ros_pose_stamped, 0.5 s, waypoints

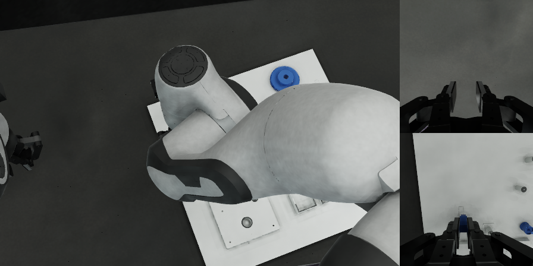R 462 -16 52, -1 -3 -100, 16 -99 3, 9. L 430 290 181, 0 0 -100, 18 -98 0, 26. Camera 157 26 1007, 31 -6 -95, -18 -98 0
right_pose: {position: {x: 0.4623, y: -0.0161, z: 0.0519}, orientation: {x: 0.997, y: 0.080, z: -0.007, w: 0.015}}
right_gripper: {position: 0.0090}
left_pose: {position: {x: 0.4301, y: 0.2905, z: 0.1809}, orientation: {x: 0.996, y: 0.089, z: -0.002, w: 0.000}}
left_gripper: {position: 0.0259}

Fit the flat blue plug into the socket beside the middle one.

right_pose: {position: {x: 0.4118, y: -0.0343, z: 0.0793}, orientation: {x: 0.992, y: 0.086, z: -0.034, w: 0.088}}
right_gripper: {position: 0.0000}
left_pose: {position: {x: 0.4302, y: 0.2905, z: 0.1807}, orientation: {x: 0.996, y: 0.089, z: -0.001, w: 0.000}}
left_gripper: {position: 0.0262}
